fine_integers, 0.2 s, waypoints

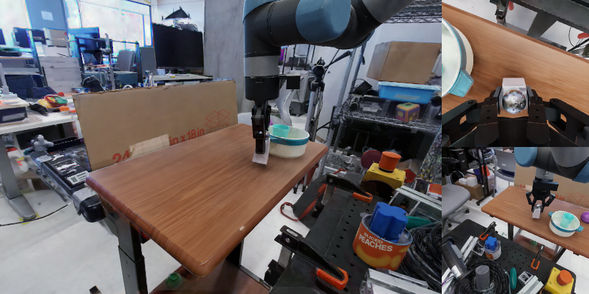R 581 -14 60, -11 -5 -99, -40 91 0, 30. Camera 337 432 251, 59 -71 -38, -75 -66 6
58094,-1414,6040,6254,-29600,376,2965

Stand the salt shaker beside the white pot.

57976,-1386,4833,6446,-29544,348,0
